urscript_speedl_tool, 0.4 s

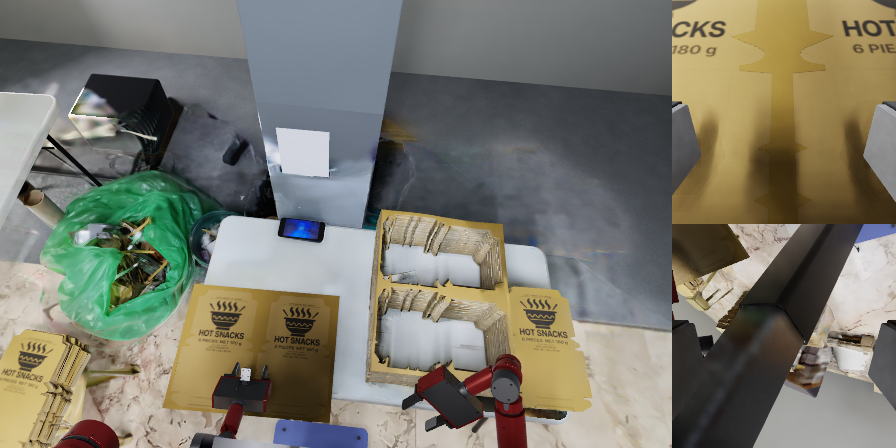R 243 1196 100, -66 68 -31, 71 44 -54, 78. L -230 1360 237, 7 67 74, 100 0 -9, 77. Camera 1398, 2 87 49, 100 -2 0

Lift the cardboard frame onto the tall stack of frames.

speedl(in_tool([-0.123, -0.045, 0.218, 1.07, -1.60, 2.15]), a=5) # right
rq_move(1) # right
speedl(in_tool([0.000, 0.000, 0.000, 0.00, 0.00, 0.00]), a=5) # left
rq_move(2) # left
